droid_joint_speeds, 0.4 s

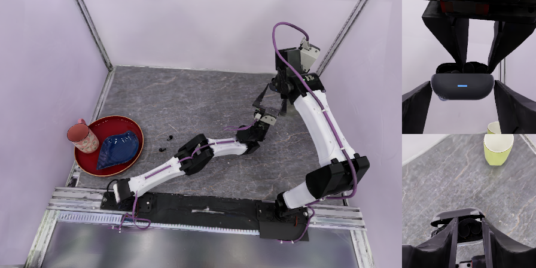R joints 16 87 95 -48 37 35, 398 -266 311, 77 -38 -52, -50 -85 -13, 25. L joints -63 167 138 85 -25 33, 387 -244 277, 61 -25 75, -38 -92 0, 68. Camera -191 6 919, 50 3 -87, 7 -100 1

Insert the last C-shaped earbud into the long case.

[0.00, 0.00, 0.00, 0.00, 0.00, 0.00, 1.00, 0.00, 0.01, 0.01, 0.00, 0.00, 0.00, 0.67]
